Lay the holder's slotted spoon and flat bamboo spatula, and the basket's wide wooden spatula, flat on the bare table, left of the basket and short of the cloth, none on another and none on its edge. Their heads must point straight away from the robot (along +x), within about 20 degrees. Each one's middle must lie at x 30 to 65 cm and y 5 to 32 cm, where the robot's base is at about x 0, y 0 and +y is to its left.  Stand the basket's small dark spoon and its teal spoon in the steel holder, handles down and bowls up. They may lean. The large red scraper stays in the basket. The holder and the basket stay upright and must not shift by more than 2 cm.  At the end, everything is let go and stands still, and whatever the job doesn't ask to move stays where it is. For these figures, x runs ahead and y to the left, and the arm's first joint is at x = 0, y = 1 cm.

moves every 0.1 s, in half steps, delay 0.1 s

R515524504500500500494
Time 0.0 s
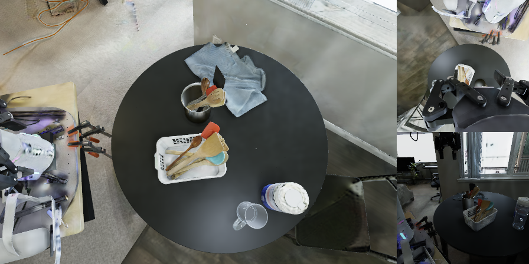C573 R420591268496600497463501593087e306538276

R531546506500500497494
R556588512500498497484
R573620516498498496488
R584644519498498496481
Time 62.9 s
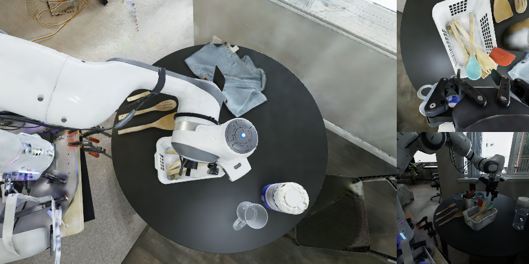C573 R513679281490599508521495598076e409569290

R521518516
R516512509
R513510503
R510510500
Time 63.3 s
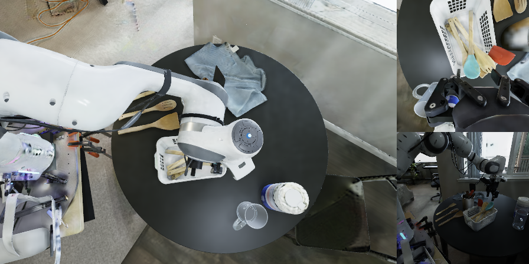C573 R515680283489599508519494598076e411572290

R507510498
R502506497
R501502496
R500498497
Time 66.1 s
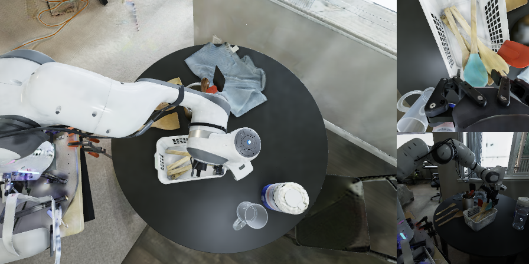C573 R518697283488599507520495598076e417585290

R510506500
R507504500
R504502501
hold
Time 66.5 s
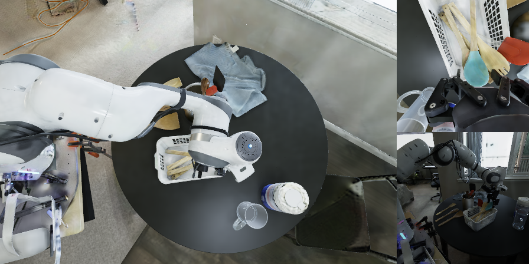C573 R519698283489599509521493598076e417586289

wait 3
R497500498
R497500498
R497500498
R497500498
R496500499
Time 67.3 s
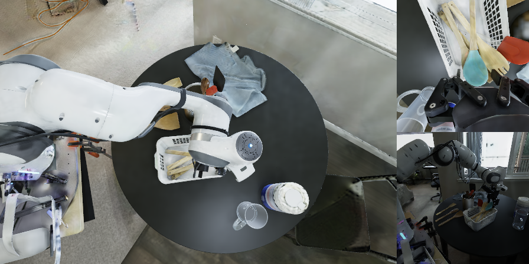C573 R520698283489599509520493598076e417586289

R496500499500498500460
R497498500500500500460
R497500500500500500460
R496500499500500500460
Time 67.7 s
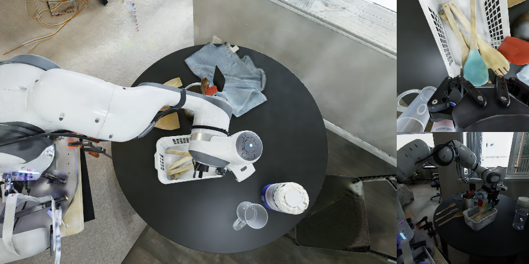C573 R520698283489599509520493598059e417586289

R496500499500500500460
R496500499500500500460
R496500499500500500460
R496500499
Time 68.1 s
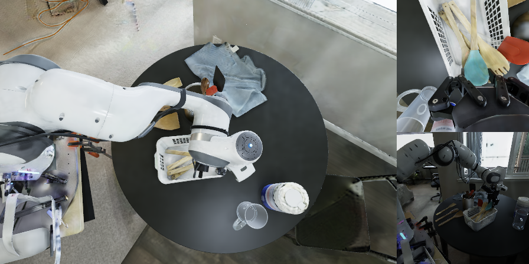C573 R520698283490599509520494598059e417586289

R496498499
R496498499
R496498502
R503484500
R511468498
R520444497
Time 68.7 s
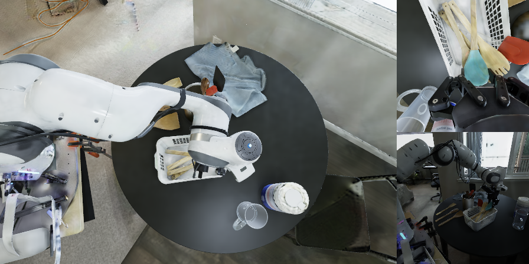C573 R520698283490599509520493598059e417586289

R526422495
R528388496
R531364496
R520344513
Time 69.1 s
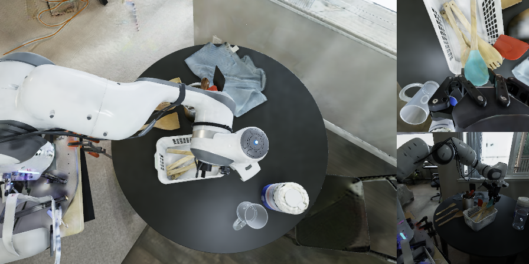C573 R523687283491599509518493598059e416583289

R511334528
R500332550496508499490
R492336567492510497490
R483348588487516485490
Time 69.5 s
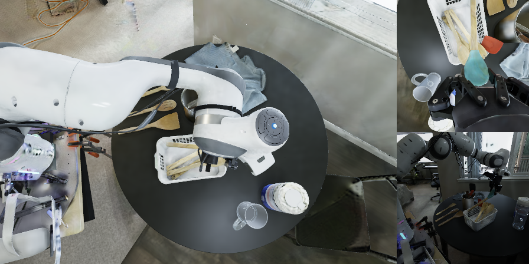C573 R525663288493599509519493598059e412575291

R472360602479522474490
R463380608474530465490
R456396610472534458490
R450406608471536455490
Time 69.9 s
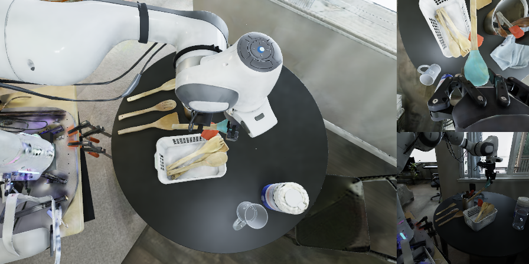C573 R526644305511599497528500596059e401560299

R450412602474536452490
R453412598475536451490
R459410597473536449490
R468420581478534456490
